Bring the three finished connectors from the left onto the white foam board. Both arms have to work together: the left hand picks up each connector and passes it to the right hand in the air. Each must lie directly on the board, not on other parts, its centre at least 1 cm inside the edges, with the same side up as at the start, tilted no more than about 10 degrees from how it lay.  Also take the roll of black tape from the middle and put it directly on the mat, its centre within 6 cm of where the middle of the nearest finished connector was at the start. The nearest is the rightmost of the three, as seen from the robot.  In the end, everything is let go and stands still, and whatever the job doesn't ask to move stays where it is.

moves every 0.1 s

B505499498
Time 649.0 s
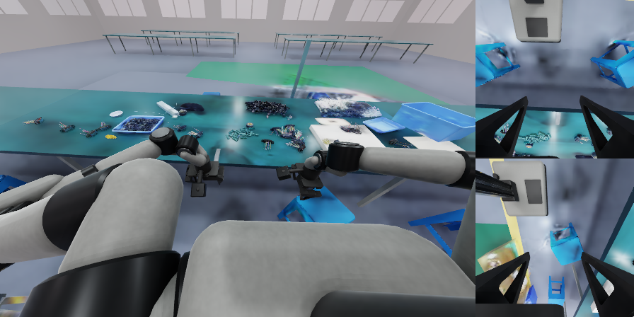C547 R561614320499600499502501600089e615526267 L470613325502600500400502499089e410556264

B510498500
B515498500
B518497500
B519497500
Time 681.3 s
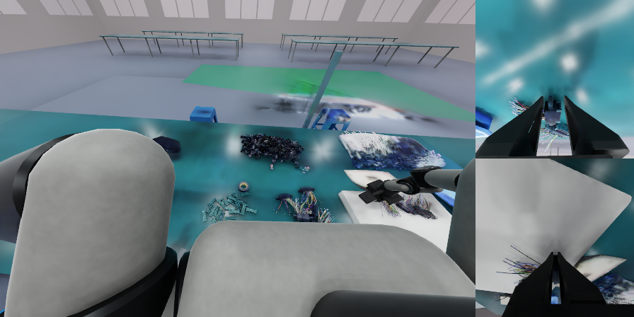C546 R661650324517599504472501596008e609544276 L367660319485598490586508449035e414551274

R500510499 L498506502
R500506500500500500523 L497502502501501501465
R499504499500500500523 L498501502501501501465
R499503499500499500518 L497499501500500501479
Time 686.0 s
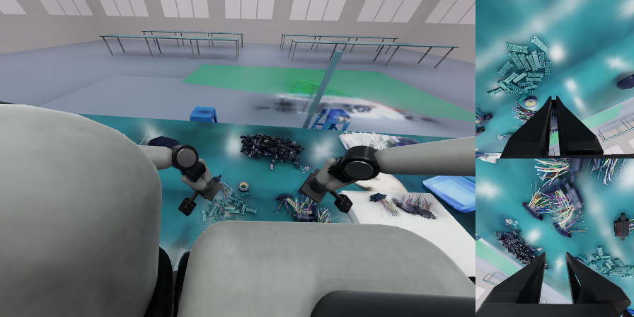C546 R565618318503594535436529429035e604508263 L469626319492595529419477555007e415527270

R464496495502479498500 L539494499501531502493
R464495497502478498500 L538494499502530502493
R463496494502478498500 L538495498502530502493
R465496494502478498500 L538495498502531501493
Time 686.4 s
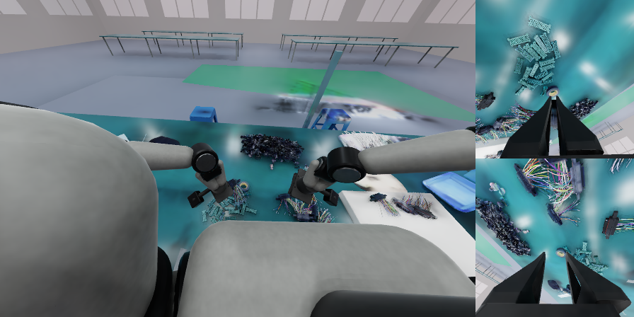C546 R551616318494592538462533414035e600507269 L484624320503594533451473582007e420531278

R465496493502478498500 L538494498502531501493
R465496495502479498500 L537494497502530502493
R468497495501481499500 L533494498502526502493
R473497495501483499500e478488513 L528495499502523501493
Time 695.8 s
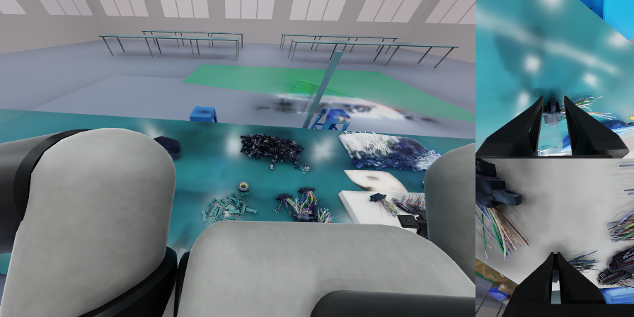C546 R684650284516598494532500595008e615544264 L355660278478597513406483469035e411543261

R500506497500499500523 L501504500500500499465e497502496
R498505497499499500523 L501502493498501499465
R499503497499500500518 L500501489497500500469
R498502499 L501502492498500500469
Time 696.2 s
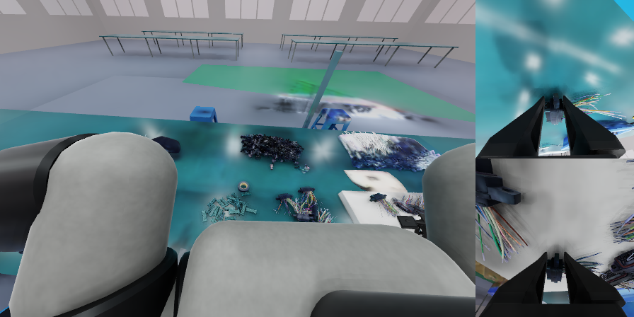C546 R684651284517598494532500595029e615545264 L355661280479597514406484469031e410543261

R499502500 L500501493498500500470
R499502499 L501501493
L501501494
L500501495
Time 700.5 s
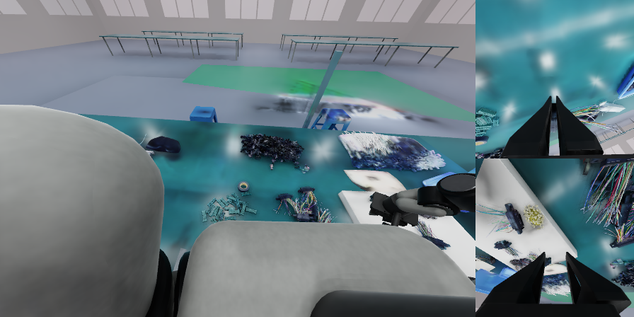C546 R626625296524597509418515556035e611509237 L403635289483595525407476528007e414512239

R453492510498469498500 L547489517501519503493
R453492510498468497500 L548489517501519504493
R451492511499467497500 L550490517501519503493
R451493511499468498500 L552491519502520502493
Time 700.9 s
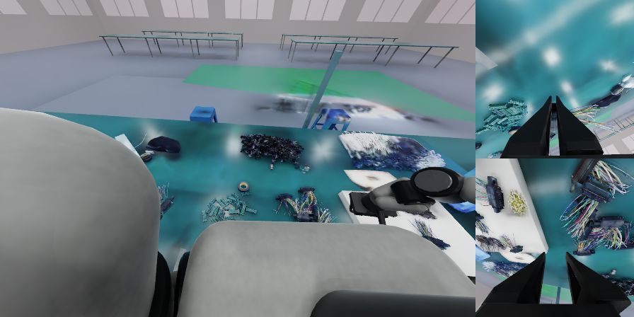C546 R608622300522596517403520515035e610508237 L423631295487594530418473551007e415511238

R452494510500468498500 L551492519502520503493
R451494510500467497500 L552493517502519503493
R450495508500468497500 L554493518502520502493
R451495510501468497500 L553493518502520502493
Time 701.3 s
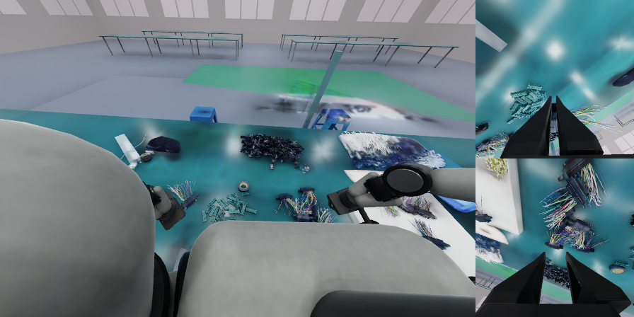C546 R588619305516595527407524472035e609508243 L443629300493594534435470570007e415513246

R451495509502468497500 L553492521504521502493
R451496508502467497500e499504524 L555492520504521501493
R451496507501467497500e498505527 L554494517503520502493
R451498507501468497500 L555494518504520502493
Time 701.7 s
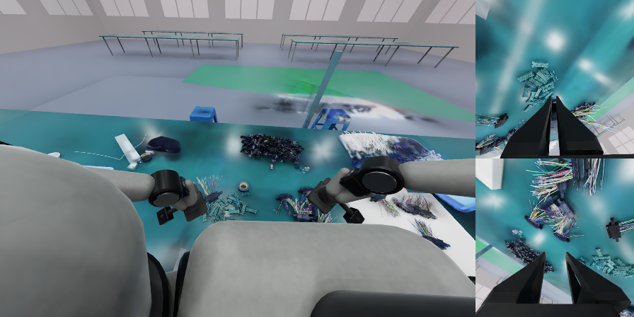C546 R568617310506593536429530436035e608509253 L464626308501592539456465583007e417516260

R451498505501468497500 L556494517503521501493e520500548
R450497506501468497500 L556495514502521501493e526497548
R451496507501468496500 L554492520504521502493
R451495509502467496500 L554492521505520502493
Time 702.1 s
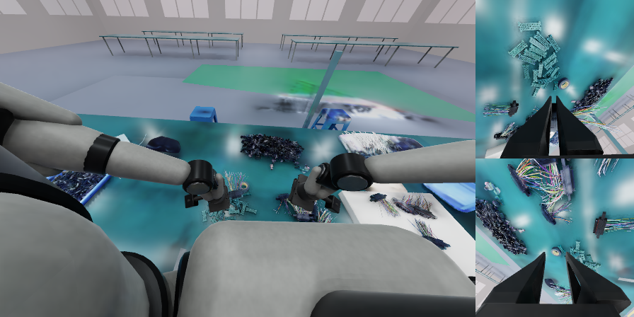C546 R548616312492592538465533412035e603509266 L487623314511591540481462591007e426516277

R456495508503471497500e470487533 L547496513503517501493
R464497507502476497500e467483528 L541497510502515501493e533492530
R475497507502482497500 L530498508502512502493e532486523
R479496507502485498500 L524495509502510502493
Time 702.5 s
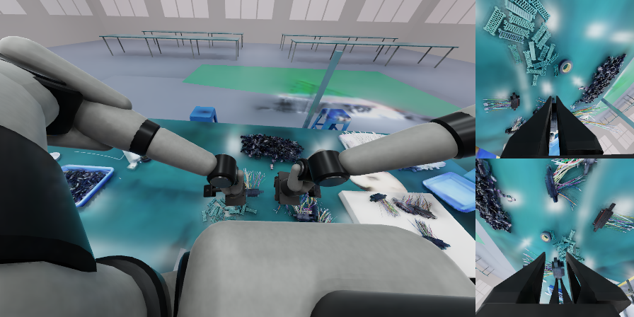C546 R534615314484592536494536407035e593505276 L501622317517590539498460592007e436515288

R490499503501492498500e485492508 L513497505501506501493
R496499504e489493504 L504500502
R501500502
R501500503
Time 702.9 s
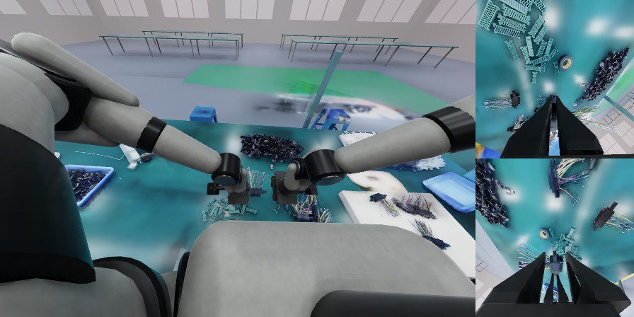C546 R532614314483592535499536407035e590503278 L503622317518590539500461592007e438515289

R501500503
R501500503
hold
hold
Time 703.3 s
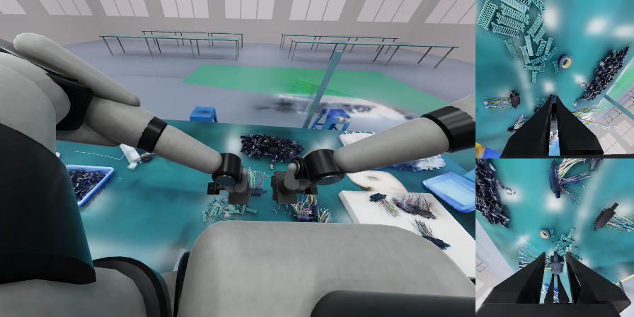C546 R533614315483592536499536407035e590503278 L504622318518590539501460592007e439515289

hold
R497506503497500500500
R493511506494500500500
R489513504495500501500
R488514499e484503515
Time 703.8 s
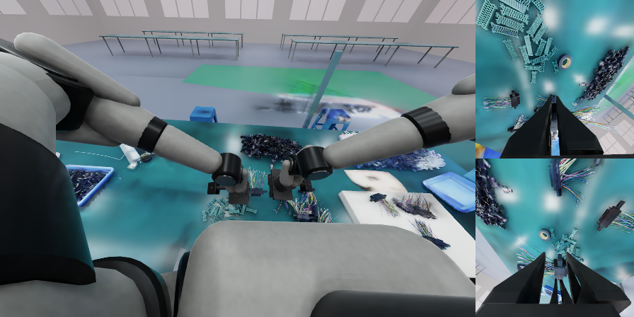C546 R531617318483593533499533406035e588506282 L504622318518590539501460592007e439515289

R491511498e484499511
R494506501
R496501502500500500465
R497501500500500500465
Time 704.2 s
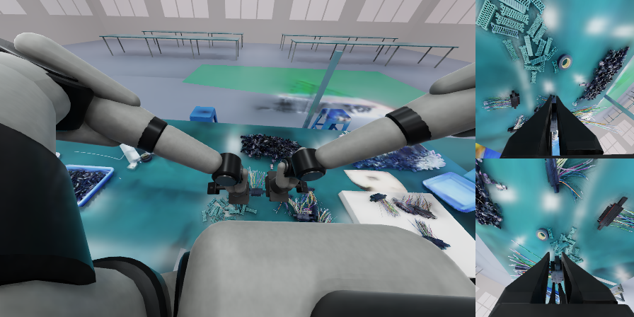C546 R528620317483593531500532405014e584506285 L504622318518590540501460591007e439515289

R499501499500500500480
R499500499500500500492
R499500499500500500492 L500500498
R499500499500500501492
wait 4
L500500500500500500529
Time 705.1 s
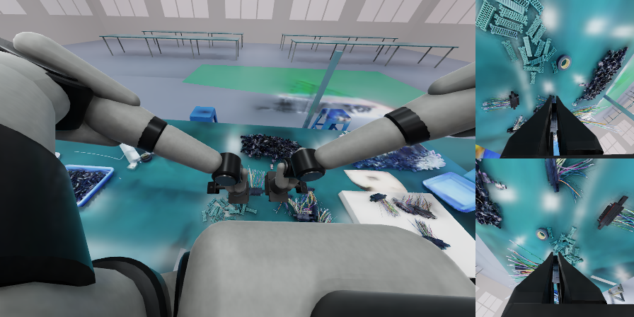C546 R528620317483593531500532405008e584506285 L504622318518590540501459591010e439515289

L500500500500500500529
L500500500500500500522
hold
hold
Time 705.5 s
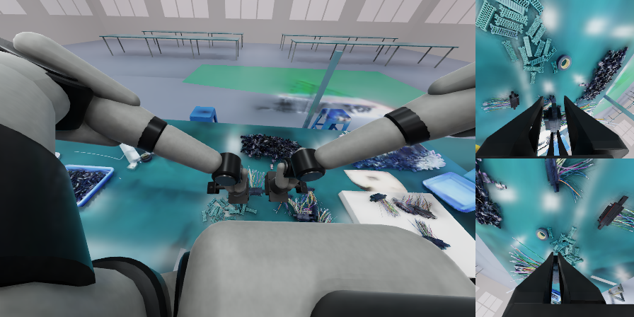C546 R528620317483593531500532405007e584506285 L504622318518590540501459591035e438514289

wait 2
R509499500 L495499500
R519498499 L490499500
R531498500499511500493 L483498500500498499500
R534497502498520501493 L479497500500497499500e501479485
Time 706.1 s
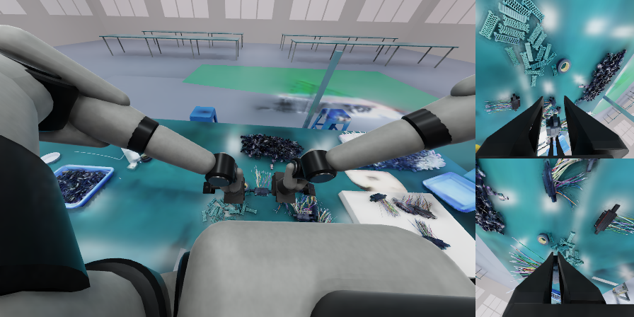C546 R534620317484594531495531405007e587505282 L500621318518590540501459591034e437513287

R535499502498526501493e519500482 L484499505498491499540e506484494
R537500503498529501493 L492500514497486500540
R536501501498530502493 L503503516497485499540
R537501502498530502493 L503509508495485499522
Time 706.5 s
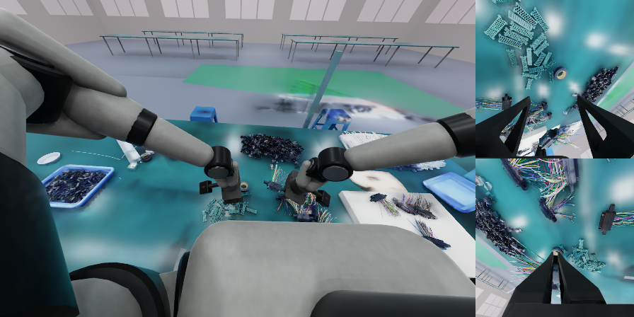C546 R549620317494594533453527416007e596505274 L496622322512592538483464592084e438511287

R538502501497531502493 L505509509496485499510
R539501503497531501493e521510480 L505508510496484500500
R539501503498531501493e520510480 L505509510495484499500
R539503500497531502493 L506509509495485499500
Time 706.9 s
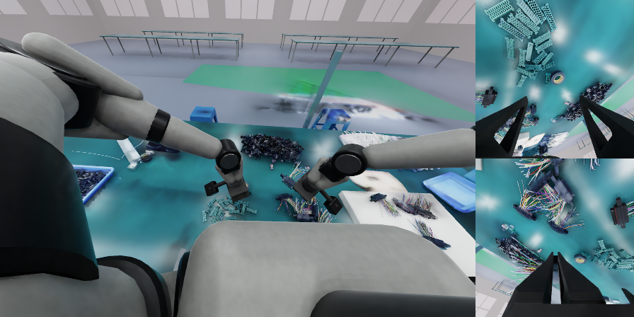C546 R563620318506595530421522443007e603508266 L497624326505594534462470588089e440516291

R540505498497531502493 L504509509496485499500
R537502503499530502493 L506508509496485499500
R537501503500530503493 L506508510496484499500
R537502502500531503493 L506507510496484498500
